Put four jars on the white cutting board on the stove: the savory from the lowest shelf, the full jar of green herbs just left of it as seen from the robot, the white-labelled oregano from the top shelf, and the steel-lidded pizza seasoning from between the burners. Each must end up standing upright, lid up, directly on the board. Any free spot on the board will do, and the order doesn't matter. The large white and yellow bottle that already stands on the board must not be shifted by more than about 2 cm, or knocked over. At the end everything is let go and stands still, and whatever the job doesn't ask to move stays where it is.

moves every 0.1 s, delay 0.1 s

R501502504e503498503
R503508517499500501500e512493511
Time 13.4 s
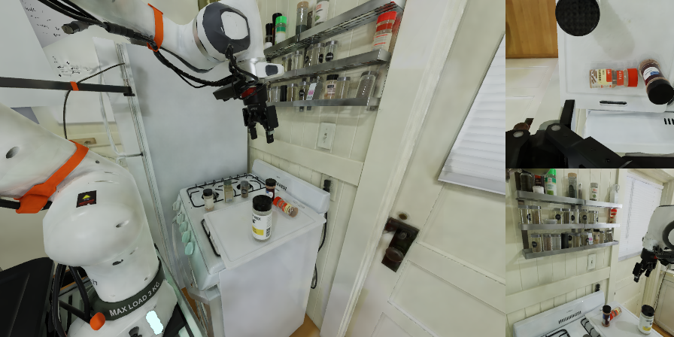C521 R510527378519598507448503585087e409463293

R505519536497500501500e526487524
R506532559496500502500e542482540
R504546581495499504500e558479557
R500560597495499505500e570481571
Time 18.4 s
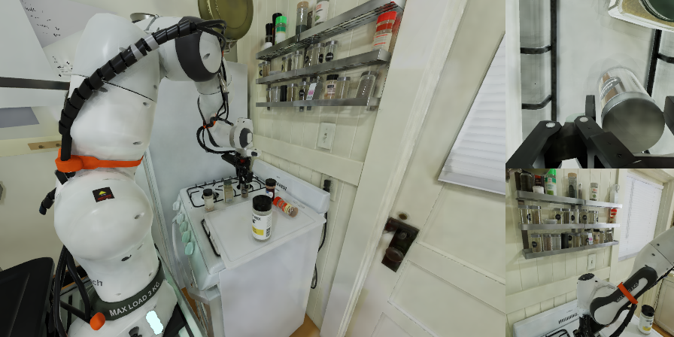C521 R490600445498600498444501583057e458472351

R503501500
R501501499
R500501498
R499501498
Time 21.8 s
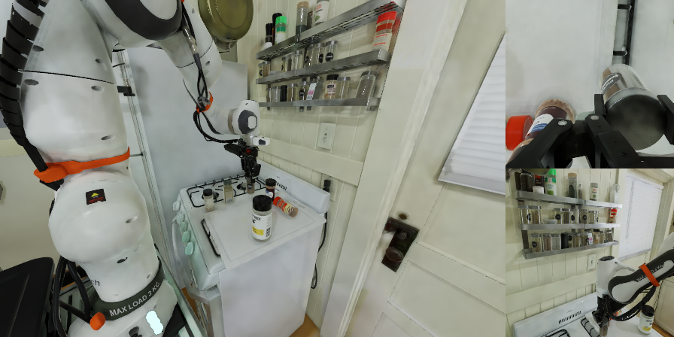C521 R500582420501600498445502584045e445460331

R506502470503498502490
R505505477503498502490
R504508483503498501490
R504510486502498501490
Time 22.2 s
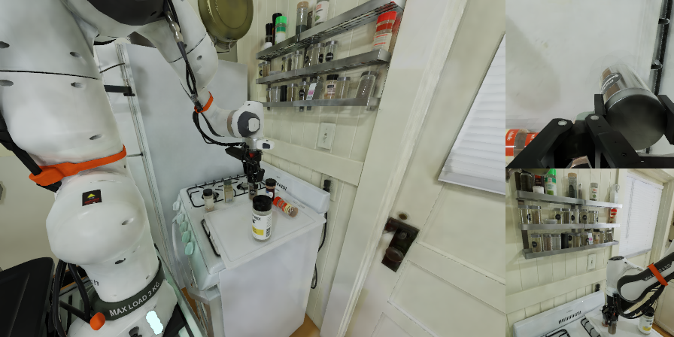C521 R503584410501600498445502584044e442459327

R504510488502498501490
R503507492502498501490
R503506497502498501490
R502506500502498501490
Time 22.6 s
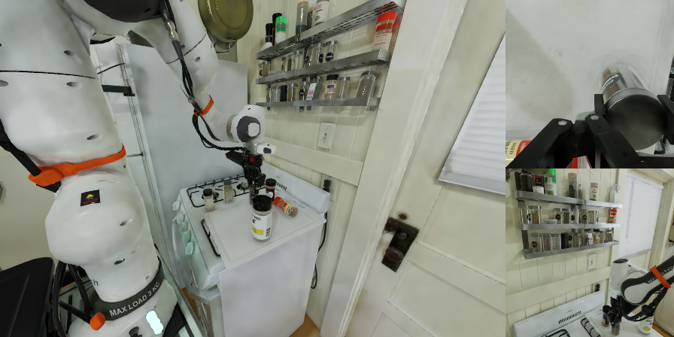C521 R503587406501600498445502584044e442459326

R502507502502498501490
R502508502502498501490
R502509503502498502490
R503510504502498502490
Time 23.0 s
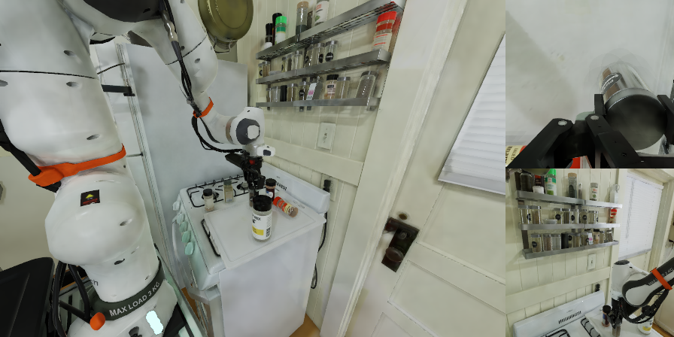C521 R503589405501600499445502584044e442459326

R503508505502498502490
R504507506
R503505507
R504505507
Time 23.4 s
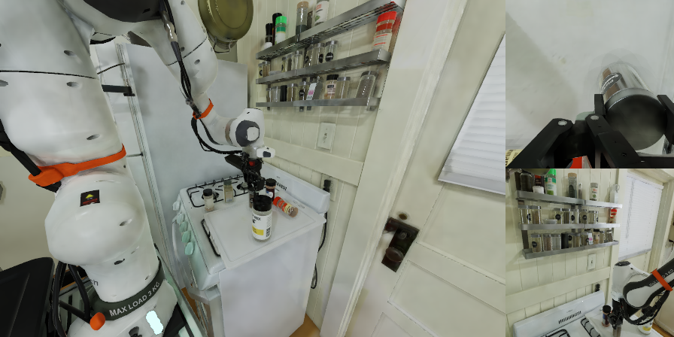C521 R503590405501600499445502584044e442459326

R503504507
R503504507
R503504507
R503503506
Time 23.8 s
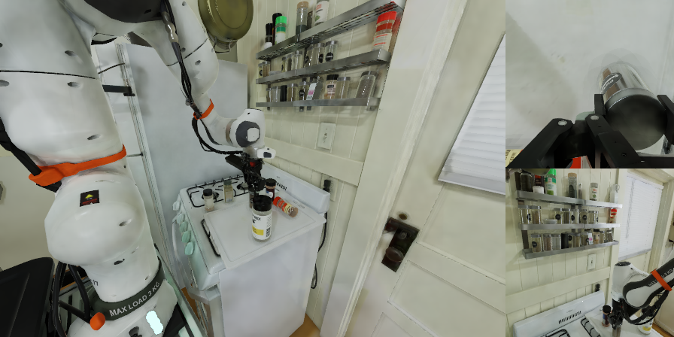C521 R503590405500600500444500583044e443459326

R502501506
R501500505
R500499503
R499499501
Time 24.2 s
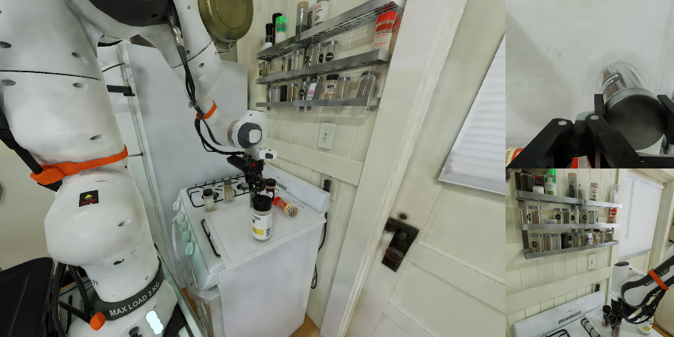C521 R504591406499600501444499583044e444459327

R498499500
R498499499
R498499499
R499499498
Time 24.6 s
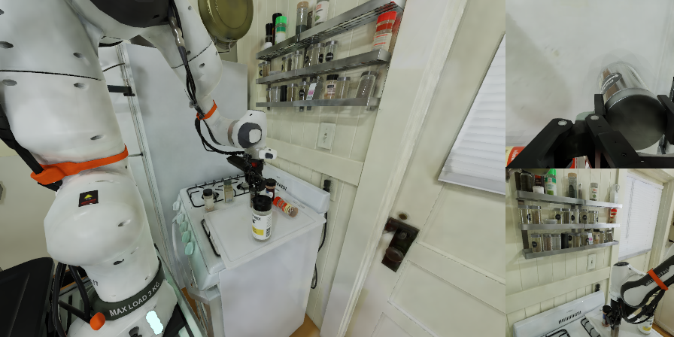C521 R504591407499600501444499583044e444460328

R499499498
R499499498
R499499498
R499499498
R499499498
R499499498499500500516
R499499498499500500516
R499499498499500500516
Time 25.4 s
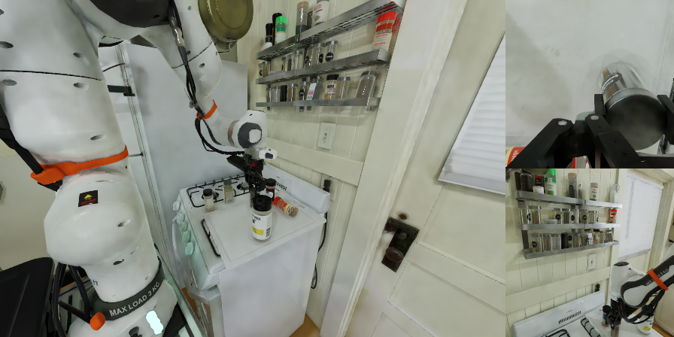C521 R504591407499600500444499583049e444460328

R499499499500500499511
hold
hold
hold
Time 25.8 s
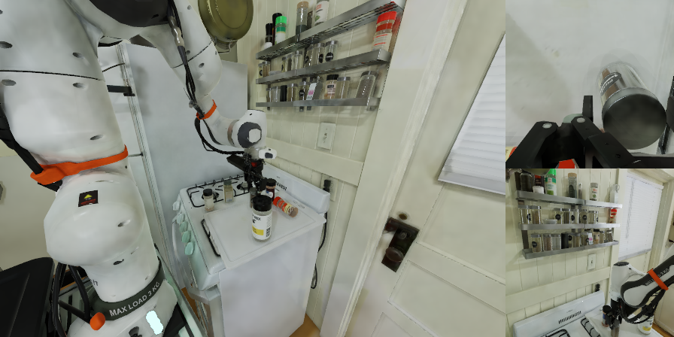C521 R504591407499600500444499583061e444459327

hold
R500501498
R500501498
hold
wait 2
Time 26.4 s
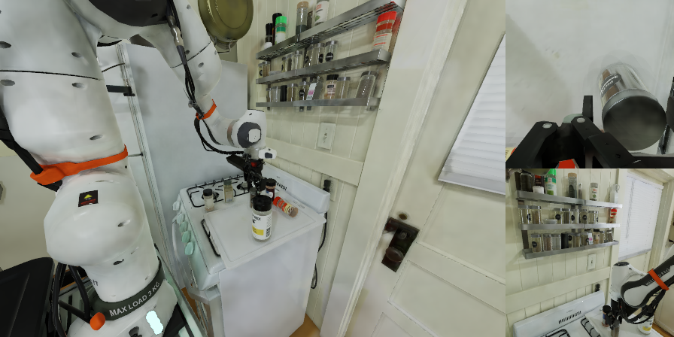C521 R504591406499600500444499583061e444459327

hold
hold
hold
hold
R501492501
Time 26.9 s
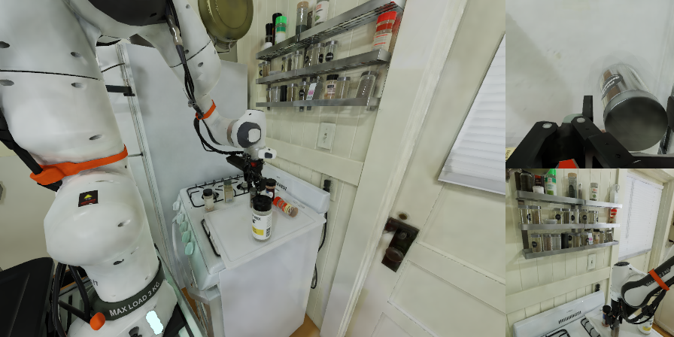C521 R504590406500600500444500583061e443459326

R501484501
R500471501
R499460500
R503444501
R508432504
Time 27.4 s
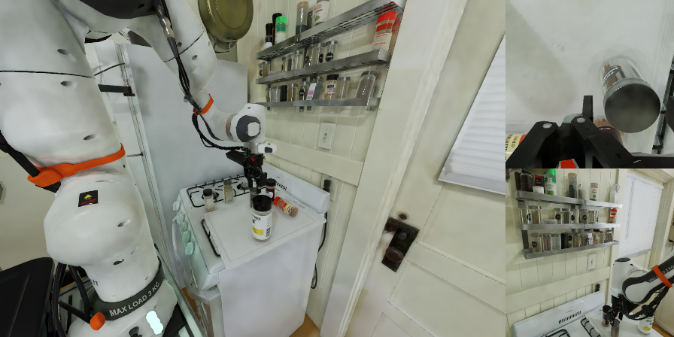C521 R505582406502600500444501583061e439458323

R514426506502500499500
R519424508505500497500
R521426507507499494500
R522428506508497492500
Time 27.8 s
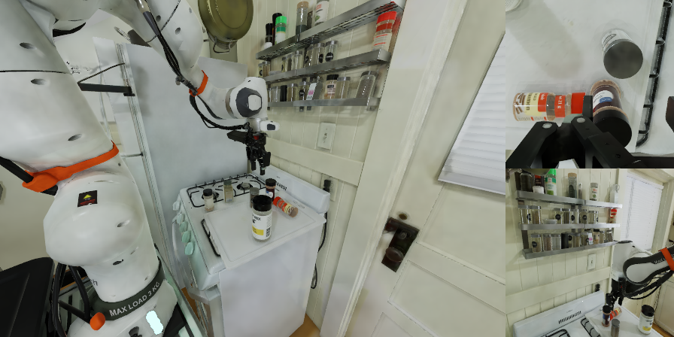C521 R509562408507600503445501584061e433457317

R522429505508496490500
R523429504508496489500
R523429504509496487500
R524428504510495486500
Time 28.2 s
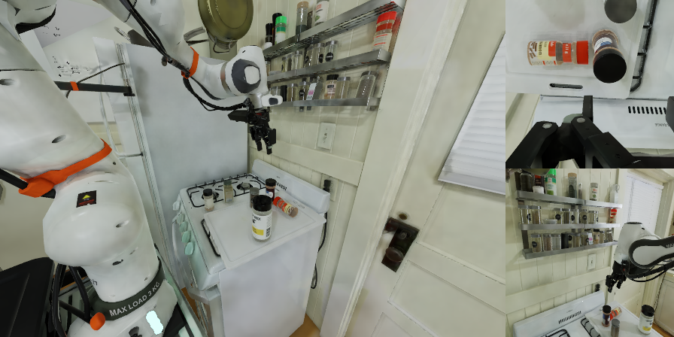C521 R516537411521597514445500583061e425458310

R524428505511495484496
R525428506512495483500
R525429506513495482494
R525429506513495482500
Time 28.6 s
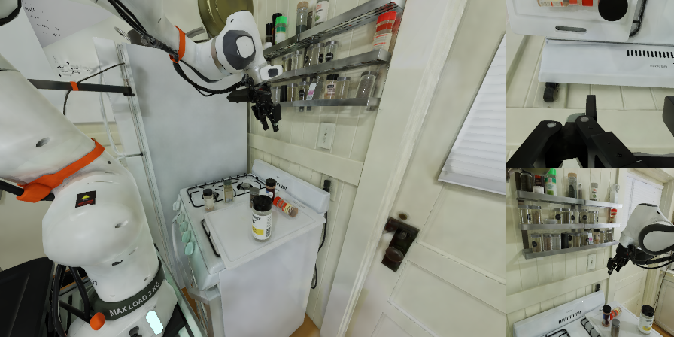C521 R522515412538589527443499582056e418459304

R526428506513495482500
R526428506513495481500
R526428506513495481500
R526428506513496481500
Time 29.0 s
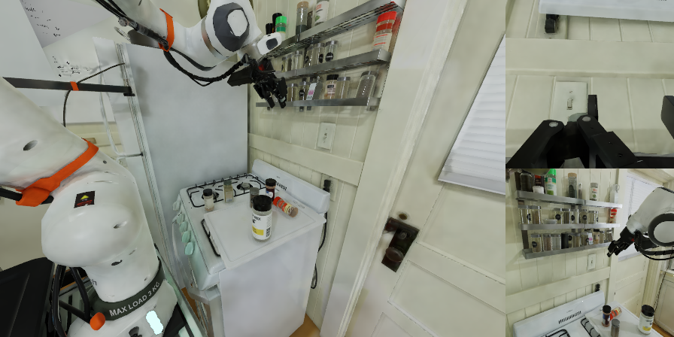C521 R528493414553574541440499580054e414460300

R526428506513496482500
R527427506512496482500
R527427506512496482500
R528427506511497483500
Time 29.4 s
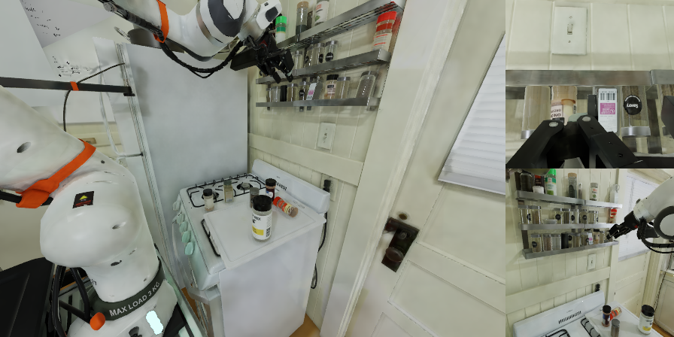C521 R532473415564558551439498579054e412461299

R528427507510497484500
R529427508510497484500
R532426510509497485500
R534427512508497487500
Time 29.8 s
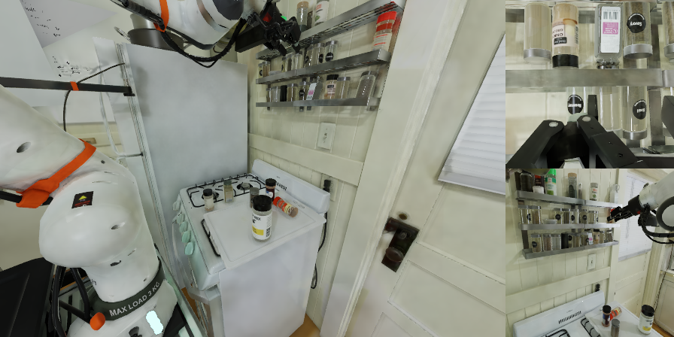C521 R537448416571537560437498577054e413461299

R536427514507498488500
R537427516506498489500
R539428519504498493500
R542429522501498496500
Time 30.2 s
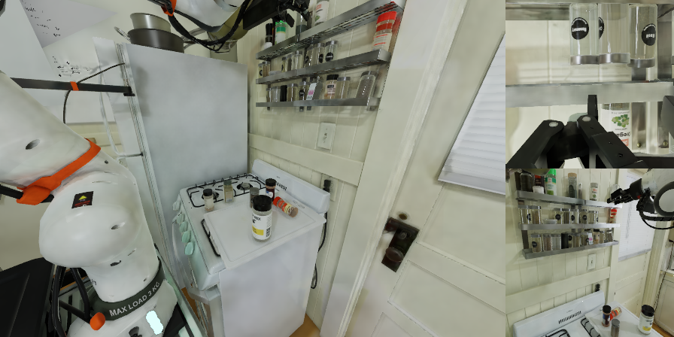C521 R542426416574523563436498577054e419459303

R536450521
R528472519
R520490517498498500500
R515499514498498501500
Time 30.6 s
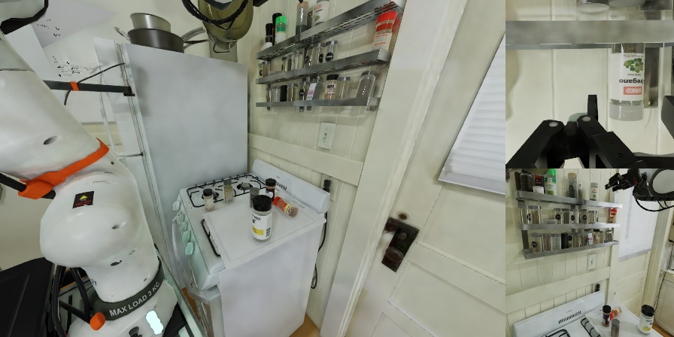C521 R548413419575521563436499577054e426458308

R512501510497498501500
R511501509497498501500
R509500507
R507499505
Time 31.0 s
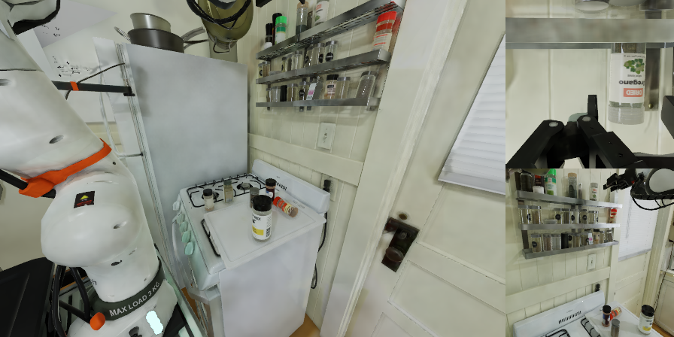C521 R550414421574523563436500576054e429457310

R504499503
hold
hold
R498500498
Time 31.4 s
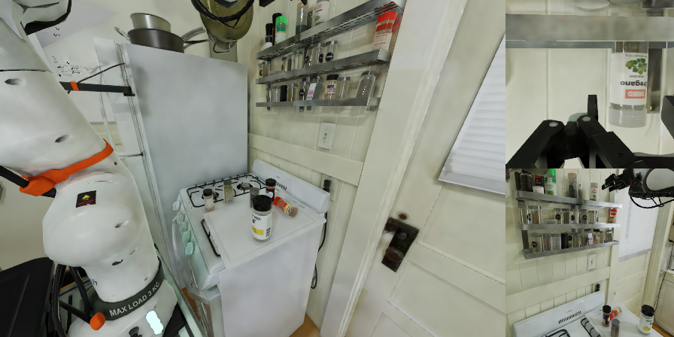C521 R552413422574523563435500576054e431457311

R498501498
R498501498
R498502498
R499502498
R499502498
R498502498
R498502498
R500503508
R502504519
R508505524
R516505527501501500500
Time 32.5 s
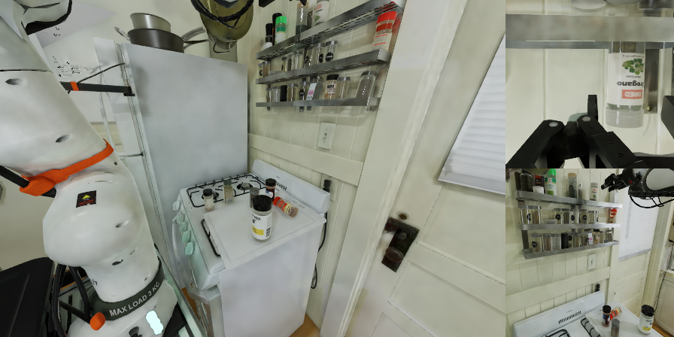C521 R551415424573524564434500575054e432457312

R524501527
R529498526503502500500
R530495525503502499500
R528494524503502499500
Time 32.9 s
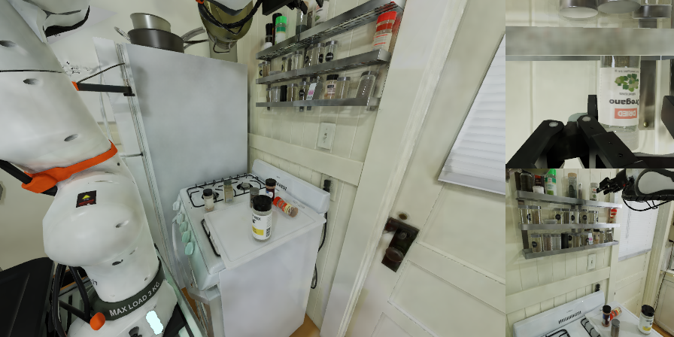C521 R556418430572526564434500575054e436457316

R524492521503502498500
R521492518503502498500
R518491515503502498500
R516491514503502498500
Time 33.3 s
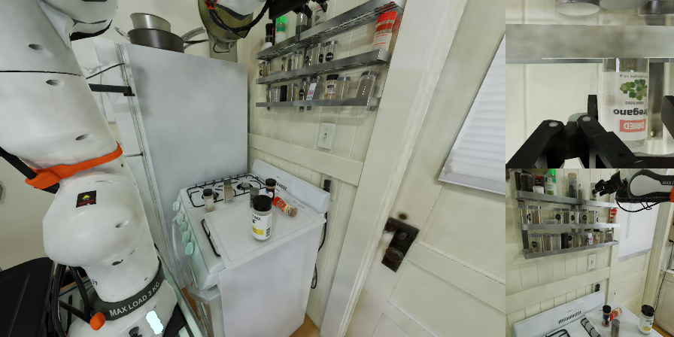C521 R560418434572525564434500575054e441458320

R515492513503502498500
R513493511503502499500
R513493511502501499500
R514493511502501499500
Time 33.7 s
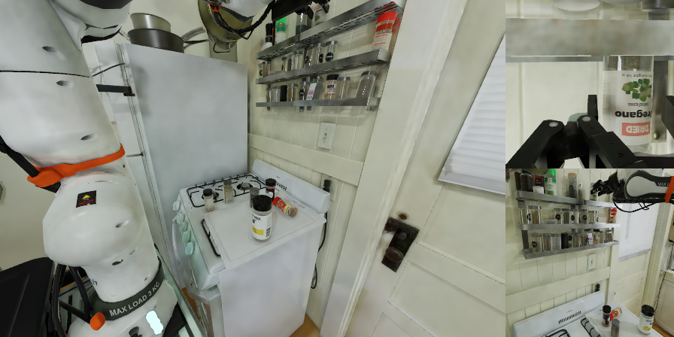C521 R562418436573525564434499575054e443458322

R512494509
R510495508
R508495506
R507495505
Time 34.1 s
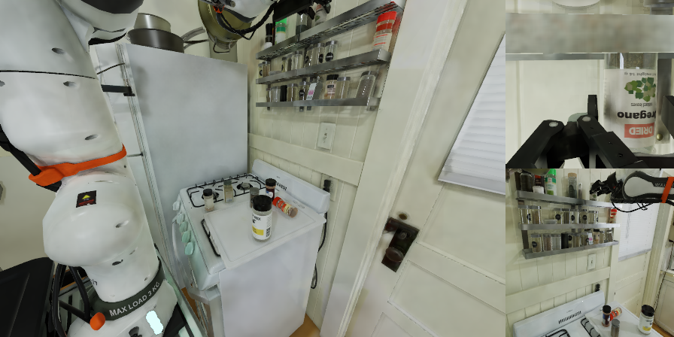C521 R564417437573525564434499575054e445459323

R506495505
R506496505
R506497504
R506498502
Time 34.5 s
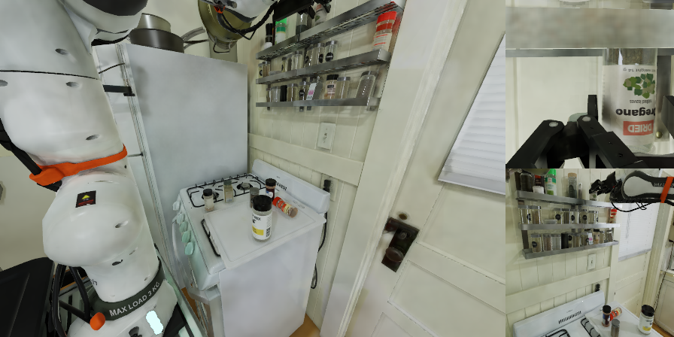C521 R564417438573524564434499575054e446459324

R504498501
R502498500
hold
hold
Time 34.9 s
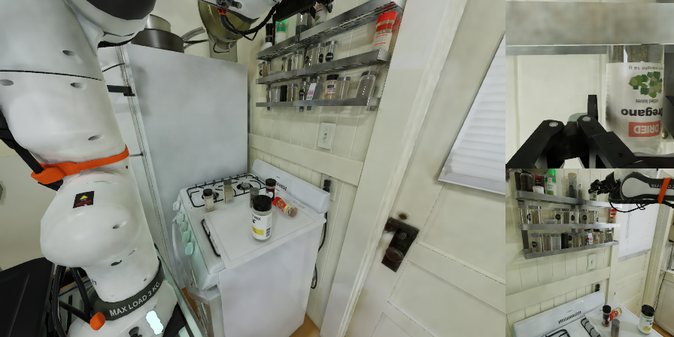C521 R566416438573523564435499576054e447459325

R498501499
R498501499
R498501499
R499501499
R499501499
R499501499
R499501499
R499501499500500500460
R499501499500500500460
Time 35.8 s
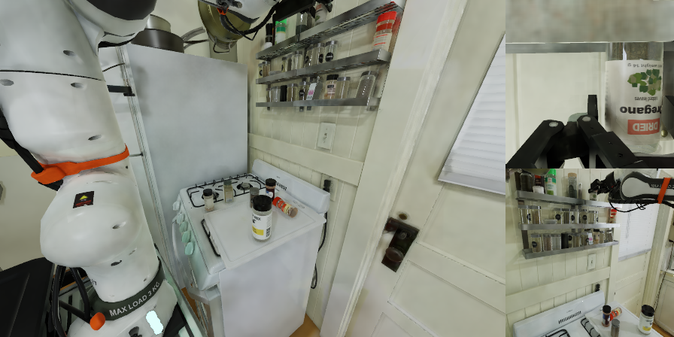C521 R566416439573523564435499576052e447459325

R499501499500500500460
R499501499500500500460
R499502499500500500460
R499501499500500500460
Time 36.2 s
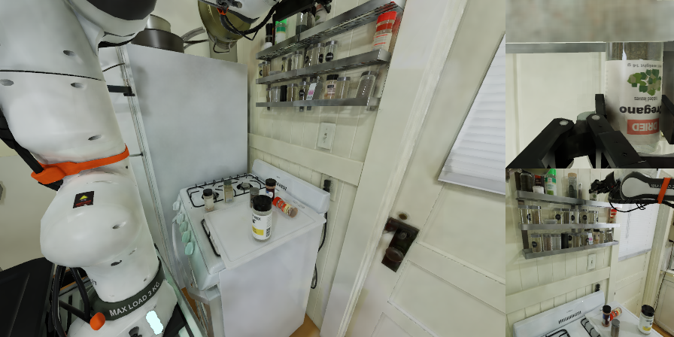C521 R566416439573523564435499576043e447459325

R499502499
R499501499
R499501499
hold
R499493499
R500485500
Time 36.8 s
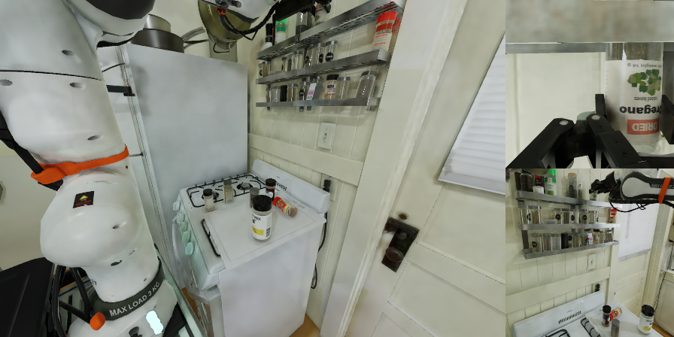C521 R565416438573523564435499576043e447459325

R500478500
R501473500
R502477502
R503483505
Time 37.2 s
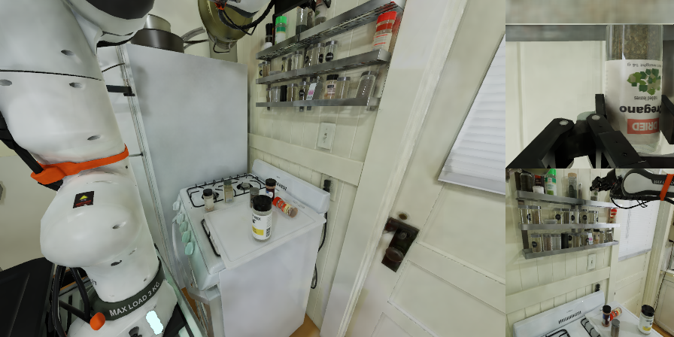C521 R564412437574523563435499576043e447459325

R505489507
R505493508
R505494509
R505494508
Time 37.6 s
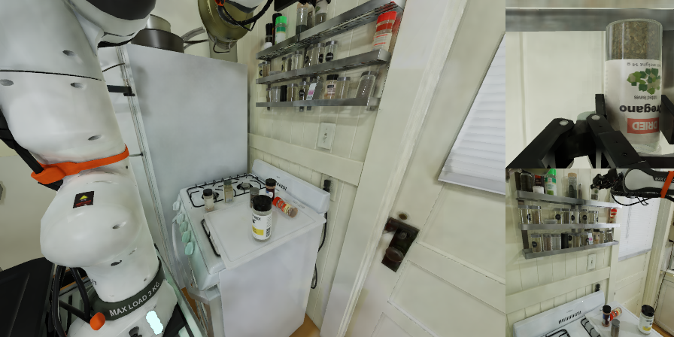C521 R565411437574524563435498576043e448460326

R504491507
R501489504
R499489502
R497491500
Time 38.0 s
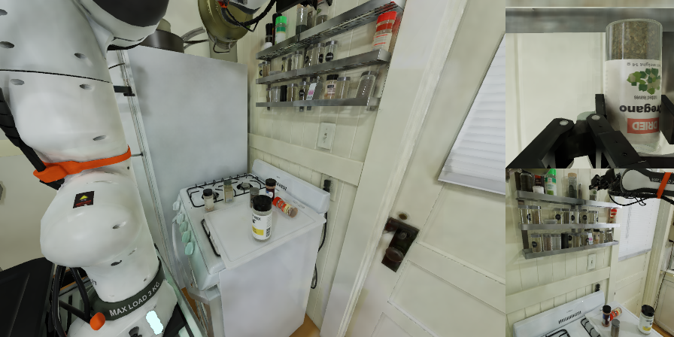C521 R566410439573524564435498576043e450460327

R497495499
R498499499
hold
R500502499
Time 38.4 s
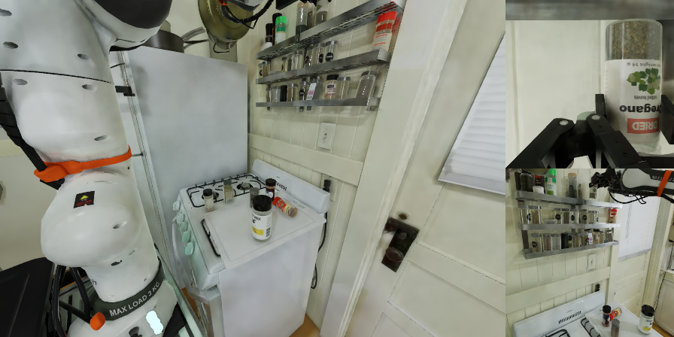C521 R566408439573523564435498576043e450461328

R500502499
R500502499
R500502499
R500502499
R500502499
R499502499
R499502499
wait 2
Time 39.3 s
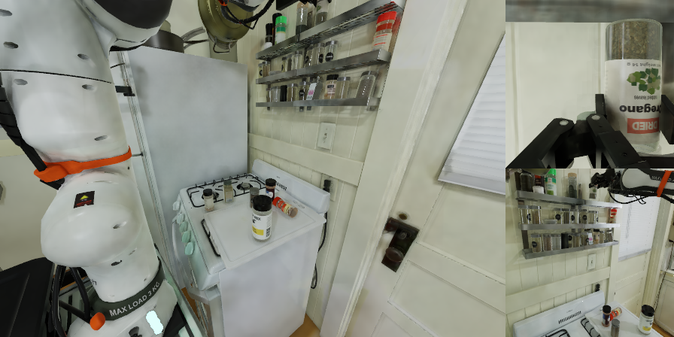C521 R566409439573523564435499576043e450461328

R499499498
R499499498
R499499498
R494499494
R489499490
R480500482
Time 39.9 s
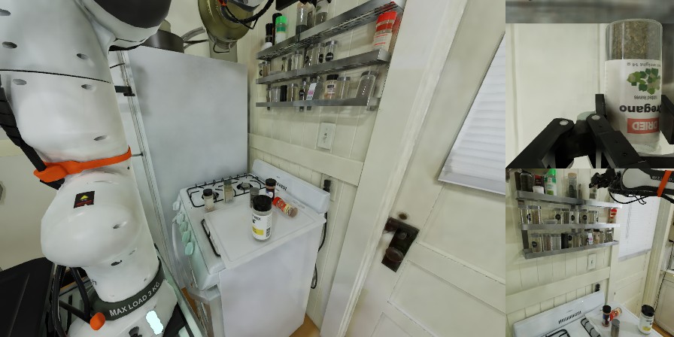C521 R565409438573524564434499575043e448460327

R473500475
R467501469
R463502465
R470504470
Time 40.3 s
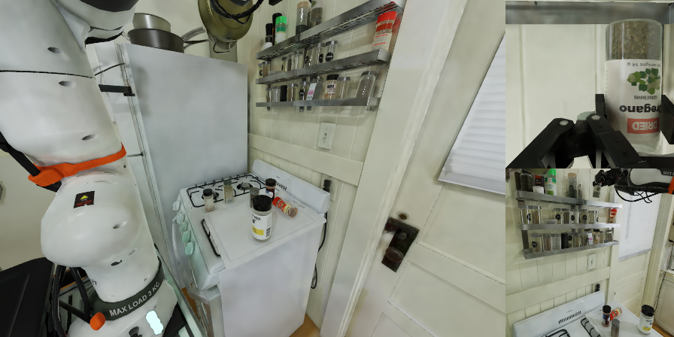C521 R557407432573523564434498575043e441458321

R476518473497501503490
R483532475495501506490
R488539478493500507490
R493545481491497510490
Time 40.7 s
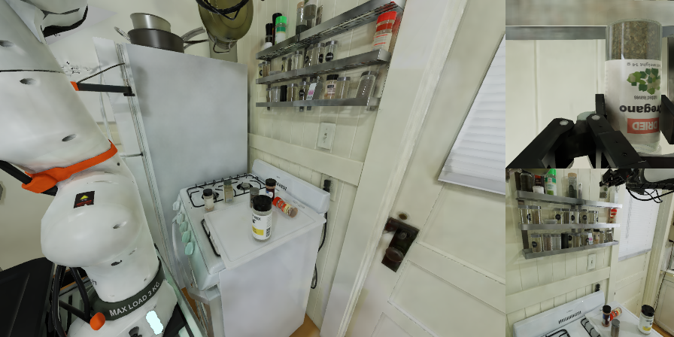C521 R551413424572528563435498576043e433457314

R496547484489494512490
R497541488489493511490
R499541491489491510490
R500542493489489510490
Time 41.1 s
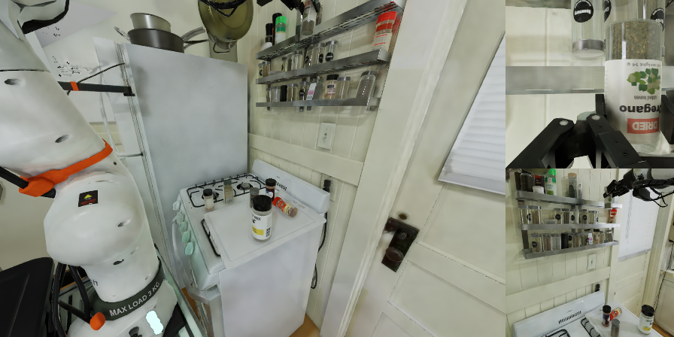C521 R550427420564543563430498572043e431457310

R501539494490489509490
R502540494491488508490
R503541495491486506490
R503539497492486506490
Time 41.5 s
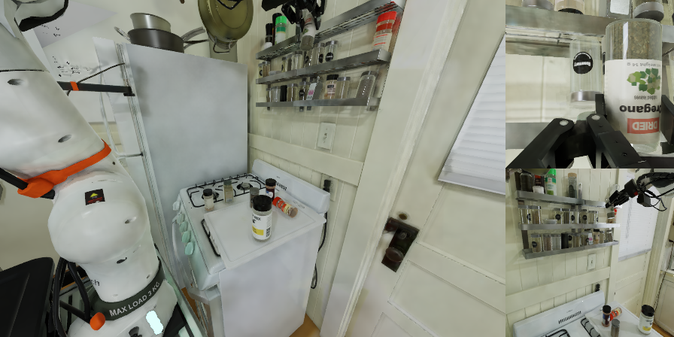C521 R551438417553554565423498564043e432457308

R504541497493485504490
R505542497494483503490
R505541498494484502490
R506542497496483501490
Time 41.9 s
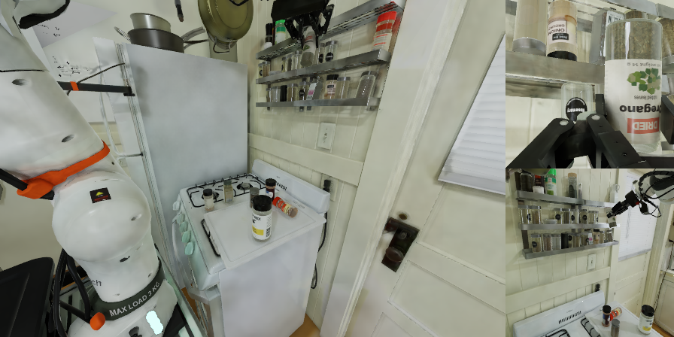C521 R551453414537562569413498549043e434457306

R505543498497482500490
R505539498498483500490
R505541497500482499490
R504542497501481499490
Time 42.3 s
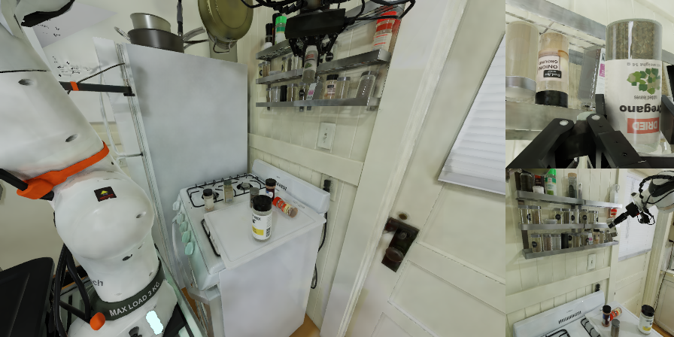C521 R552466413524563574405498532043e436457305

R504537498502483499490
R504538497503482499490
R503539497504481498490
R503534498503484498490
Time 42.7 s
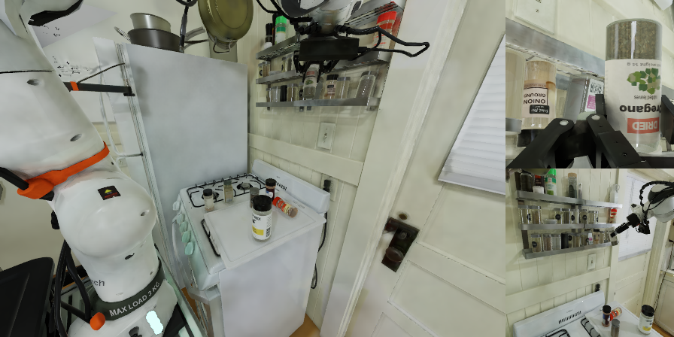C521 R552478410509559580401498512043e439458305

R503537497504484499490
R502539497505482499490
R502534497505484499490
R503537495505484499490
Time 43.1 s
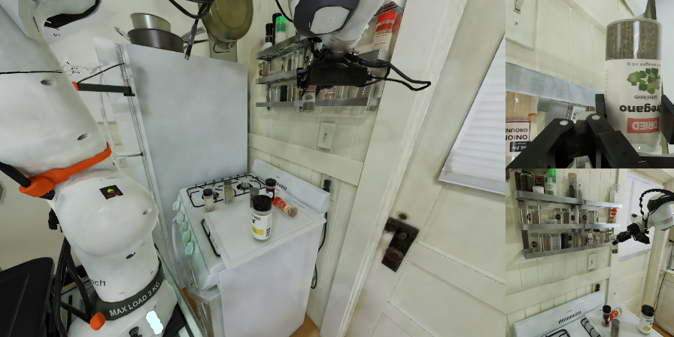C521 R551490408495554584400499495043e443458307

R501540495505483500490
R501536496505485500490
R501539495505485501490
R500542493505484501490
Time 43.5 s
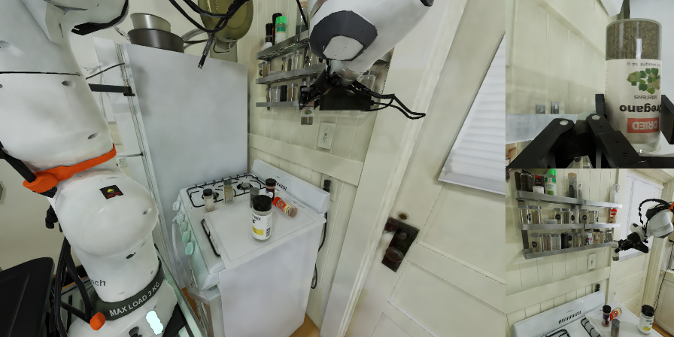C521 R549501405481547586402500478043e448459311

R500540492504484501490
R499543490504485502490
R498544489504485502490
R496546488504484503490
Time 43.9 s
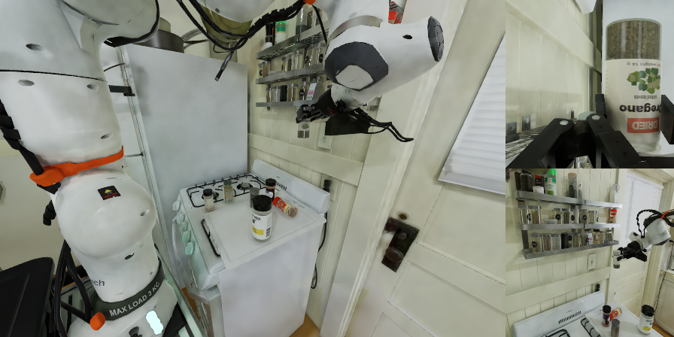C521 R546512402466540585407501463043e455460318

R494547487503485503490
R493548487502485503490
R492547487502486503490
R494537490501489503490
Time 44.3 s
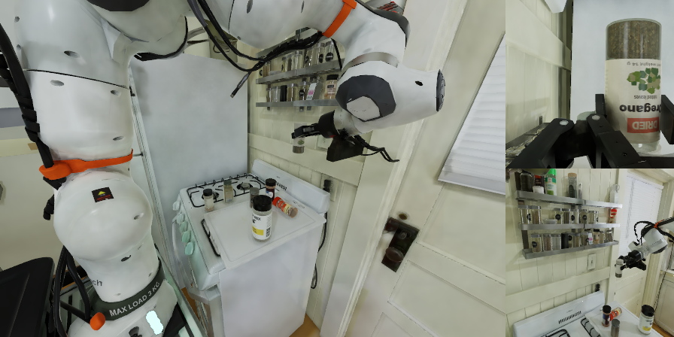C521 R541525398453534581414502449043e462463324

R494537490500492503490
R491538490500493503490
R487541488501494504490
R488536489500495504490
